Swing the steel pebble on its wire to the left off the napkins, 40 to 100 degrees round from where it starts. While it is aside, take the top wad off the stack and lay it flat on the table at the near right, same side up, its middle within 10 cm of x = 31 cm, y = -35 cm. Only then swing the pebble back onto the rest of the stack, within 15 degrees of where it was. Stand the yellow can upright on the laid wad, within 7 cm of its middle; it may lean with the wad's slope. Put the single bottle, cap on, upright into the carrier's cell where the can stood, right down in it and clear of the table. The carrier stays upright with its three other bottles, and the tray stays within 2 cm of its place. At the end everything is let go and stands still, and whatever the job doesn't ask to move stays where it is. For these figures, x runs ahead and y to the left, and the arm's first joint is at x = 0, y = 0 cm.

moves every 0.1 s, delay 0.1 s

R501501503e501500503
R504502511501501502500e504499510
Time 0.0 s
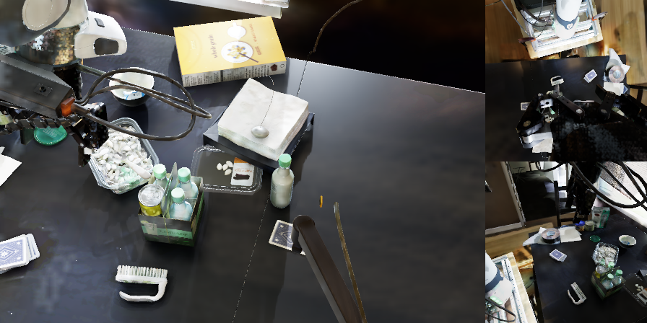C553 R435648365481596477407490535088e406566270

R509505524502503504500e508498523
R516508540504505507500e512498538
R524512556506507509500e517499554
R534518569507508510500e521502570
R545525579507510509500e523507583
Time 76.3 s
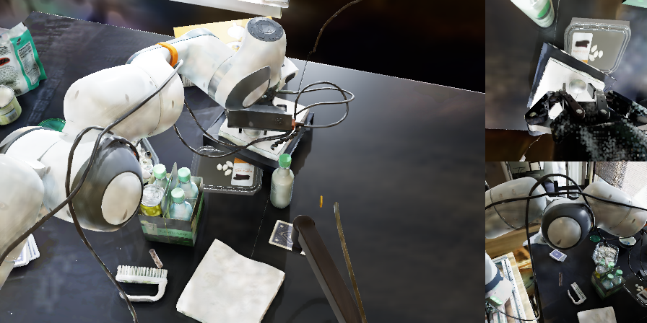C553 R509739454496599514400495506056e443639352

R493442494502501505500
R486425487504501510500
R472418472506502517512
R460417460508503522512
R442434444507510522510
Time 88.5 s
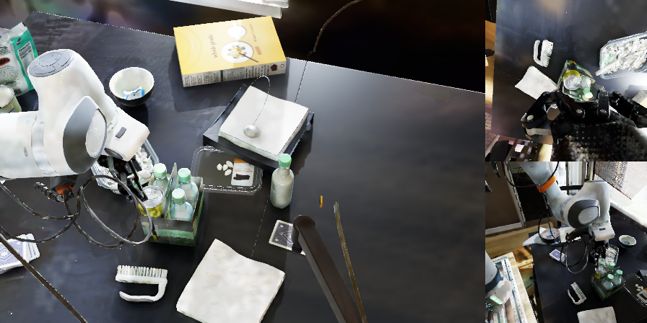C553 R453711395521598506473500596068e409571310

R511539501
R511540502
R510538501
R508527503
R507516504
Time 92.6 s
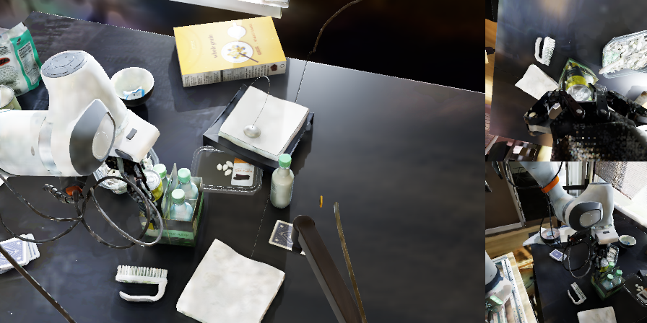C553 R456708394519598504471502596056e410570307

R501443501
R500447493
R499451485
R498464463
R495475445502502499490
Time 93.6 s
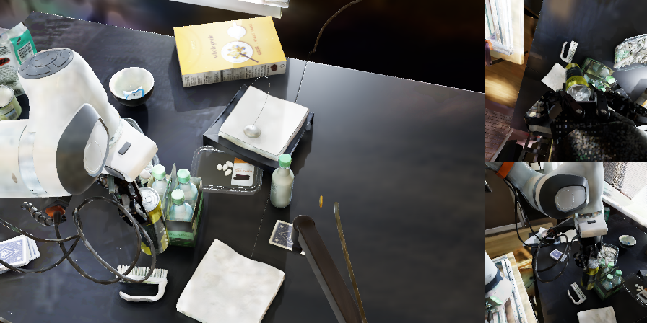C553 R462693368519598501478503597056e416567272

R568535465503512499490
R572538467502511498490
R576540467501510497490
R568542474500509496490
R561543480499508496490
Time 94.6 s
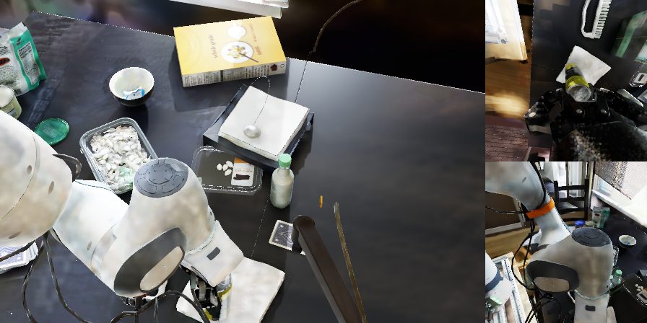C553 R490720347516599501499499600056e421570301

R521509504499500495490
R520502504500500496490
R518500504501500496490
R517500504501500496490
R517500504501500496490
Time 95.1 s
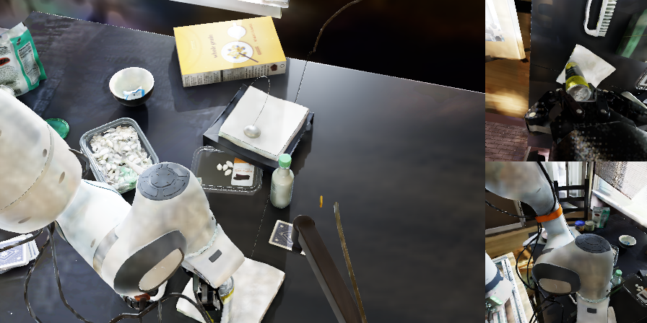C553 R492724347518598499498501600056e422572308

R515500504501500496490
R510501503
R505501502
hold
hold
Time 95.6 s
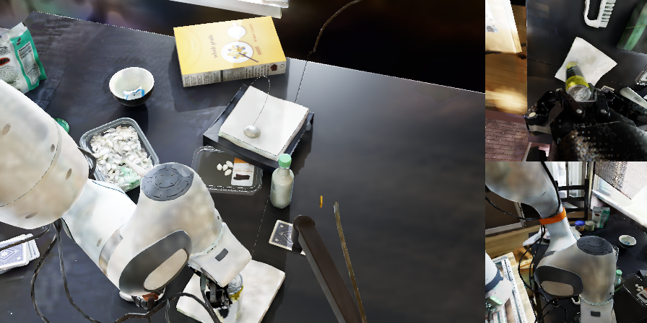C553 R496724348521598500499500600056e422573310

hold
R500499500500500500522
R500499500500500500522
R500499500500500500522
R498500499500500501515
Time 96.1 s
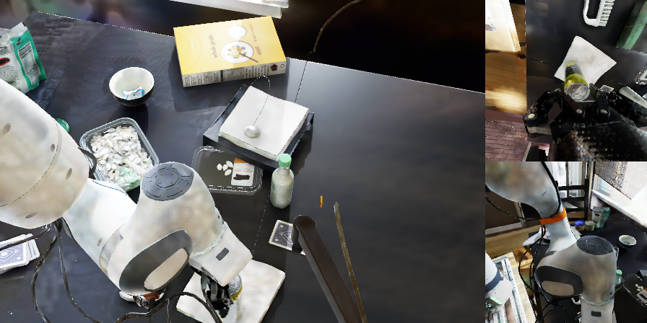C553 R496724349521598501498500600067e422573310

R496502497499500501506
R496502496
R496502497
R496502497
R496502497
R497501497
R497501498
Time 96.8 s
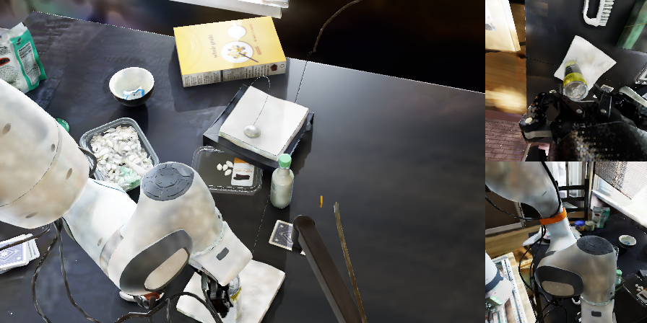C553 R496724348521598500498500600078e422573310

hold
R498484500
R497469500
R496451506
R493439512503502501500
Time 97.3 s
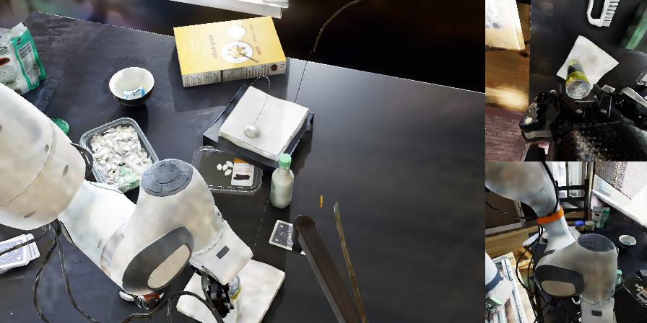C553 R497721347522598497497503600078e421572307

R497437528504503503472
R503438542505505504472
R514456555504506505475
R515475550503506504484
R524491557500505504494
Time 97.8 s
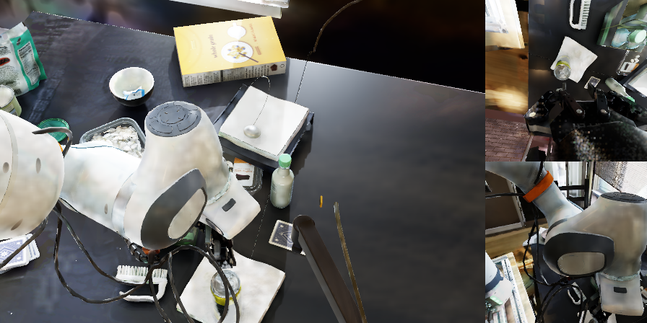C553 R498701358517598501500499600053e420568292

R524501542497503502500
R533504554496503502500
R540506566496504503500
R547507579496506504500
R553509585496506505500
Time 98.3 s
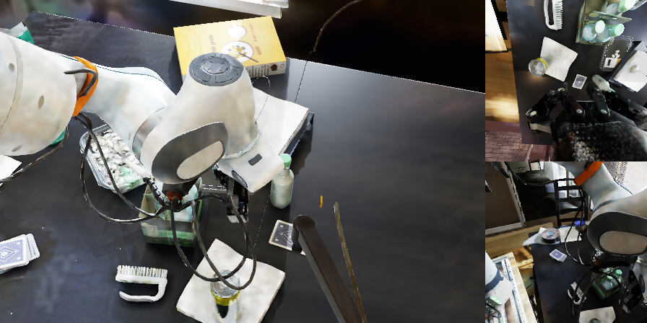C553 R504698378510599503506496600050e418574313

R554512588496506506500
R554513590497506507500
R547524577498505506500
R540534563498505505500
R528531541498504503500
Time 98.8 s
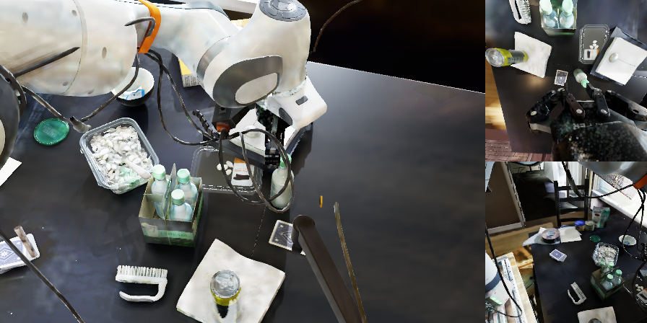C553 R520702409501600501513499599050e427595338

R518522525499504501500
R511509516500504500500
R506500511500504500500
R504496509501504501500
R504497507501503501500
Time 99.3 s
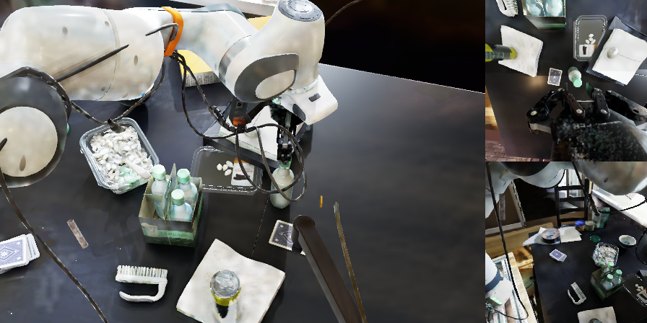C553 R524707414500600499514501599050e433605344

R504500504
R503503502
R501503501
R499502501
hold
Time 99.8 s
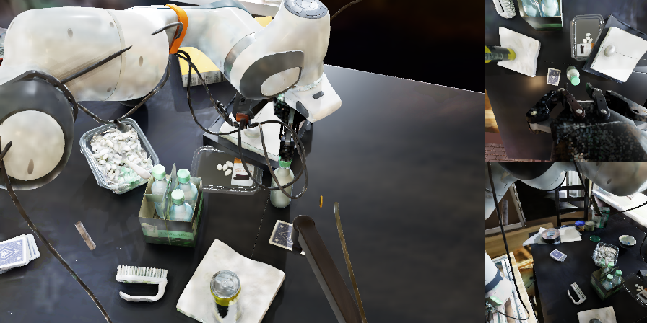C553 R525707415499600500516500599050e434606344

hold
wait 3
R499509500
R499518500
R499525500
R501529500
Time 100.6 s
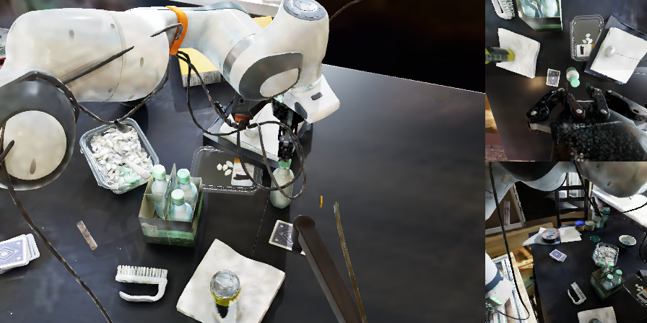C553 R524709415499600500516501599050e434607345

R503530500
R505529501
R505520501
R505512501
R505505502
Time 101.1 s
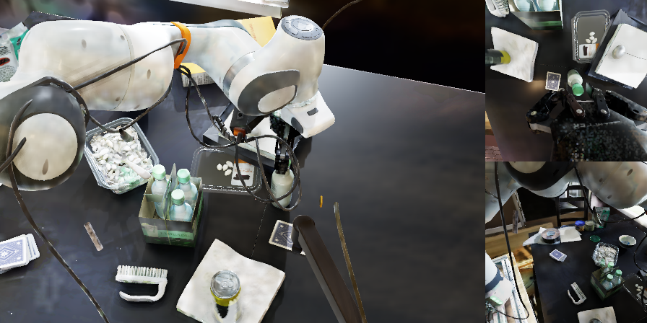C553 R523719415498600498517502599050e435611347

R505501502502499498500
R505500502502499498500
R504501501
R502501500
hold
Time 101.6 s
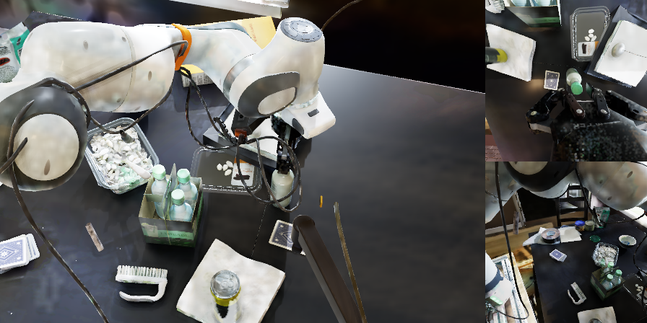C553 R525719415499600500517500599050e435612347

R499501499
R499501499
hold
hold
hold
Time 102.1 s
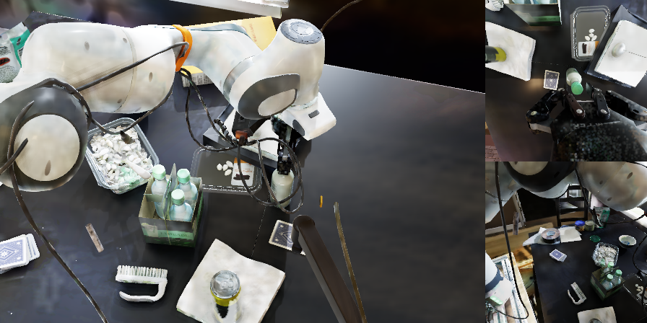C553 R525719415499600500516500599050e436612347

hold
R499499499500500500460
R499499499500500500460
R499499500500500500460
R499499500500500500462
R499499500500500500472
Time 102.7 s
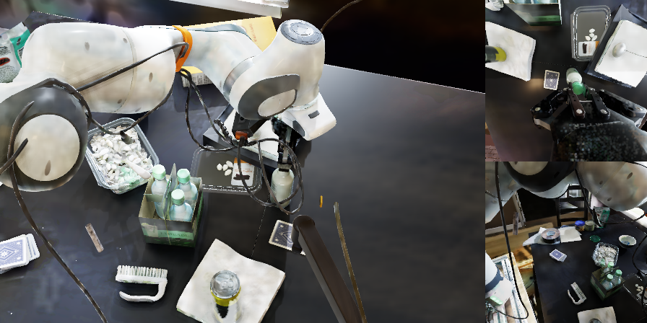C553 R525720415500600500516500599027e436611347

R499499500500500500474
R499499500500500500474
R499499500500500500474
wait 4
R499483500
R499467500
R493447497
R486431492
R474419486
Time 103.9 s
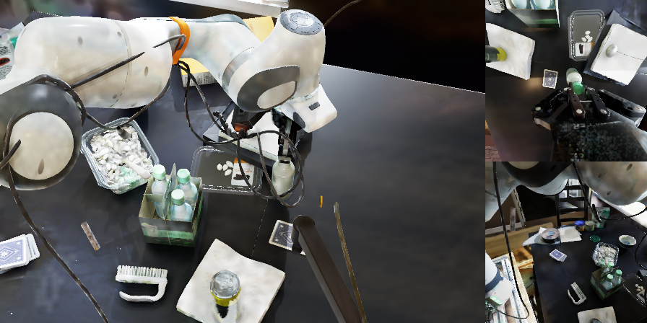C553 R525712417500600502516498599026e434608345

R466412481497501501490
R458414477496502501490
R453419474496502501490
R444433471496503500490
R438446469497503500490
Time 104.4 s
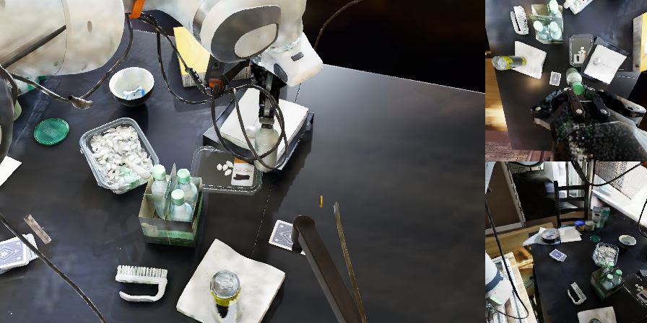C553 R513682415500600503513497599026e424591336

R427465467497503500490
R419478465497503501490
R414488464498503500490
R413492465500503499490
R413493465501503499490
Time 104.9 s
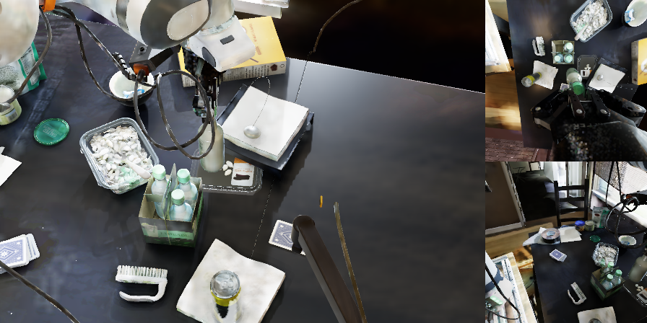C553 R481672405500600498513502599026e413574314

R413492466502503500490
R431501471503503500490
R450511477504503499490
R478524485504504498490
R499534491502504498490
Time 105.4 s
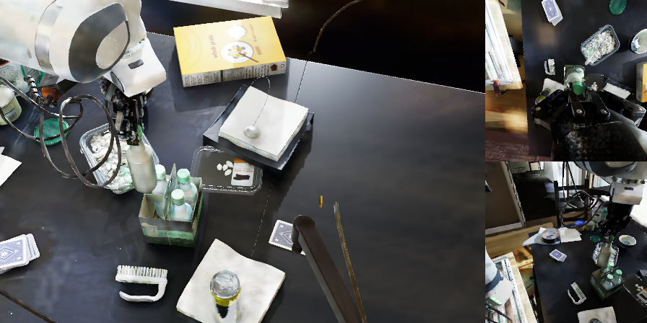C553 R454676396498600498513502599026e414567294

R514532496501504497490
R521527500500504497490
R522515504500504497490
R520505507500503497490
R518498508501502497490
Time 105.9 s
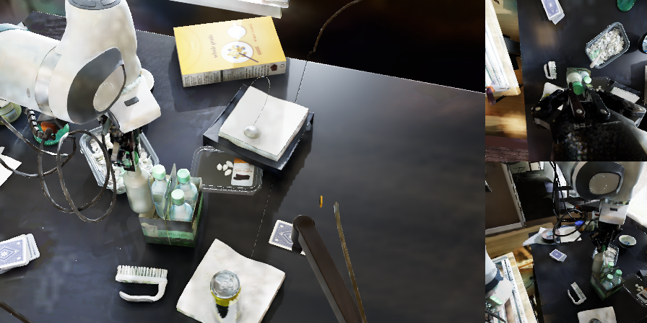C553 R453688392498600499514501599026e414567294

R516495508501502498490
R516494507501502498490
R515495507500502498490
R514495506
R511496506
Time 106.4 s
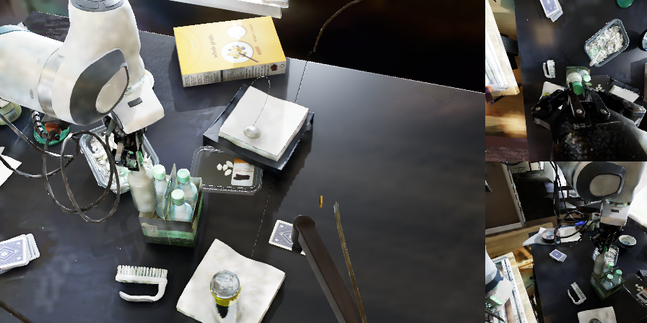C553 R455688393499600500515500599026e414568295

R507498504
R503500501
hold
R499500498
R498499497
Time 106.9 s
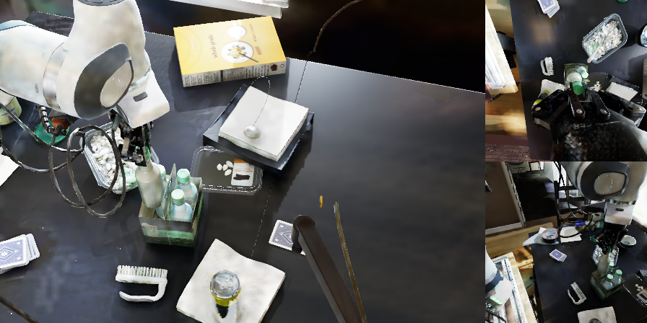C553 R457687395501600500516500599026e413568297

R498498498
R498498498
R499498499
R499499499
R499499499
